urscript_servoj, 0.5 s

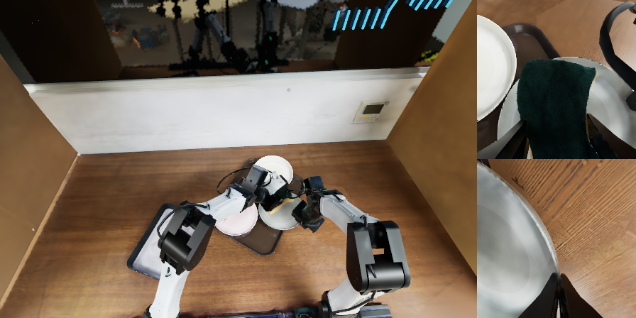R joints 0 94 54 -41 -6 51, 310 -228 47, 16 11 -98, -74 -65 -19, 3. L joints -39 122 87 -10 22 15, 395 -149 95, 26 -70 -67, -89 -44 10, 46. Camera -69 26 889, 65 -3 -76, -6 -100 -1
servoj([0.0030, 1.6421, 0.9481, -0.7157, -0.1056, 0.8871]) # right
rq_move(246) # right
servoj([-0.6787, 2.1308, 1.5216, -0.1830, 0.3877, 0.2576]) # left
rq_move(129) # left

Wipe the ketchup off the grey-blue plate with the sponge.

rq_move(255) # right
servoj([-0.6744, 2.1227, 1.5223, -0.1830, 0.4004, 0.2643]) # left
rq_move(243) # left
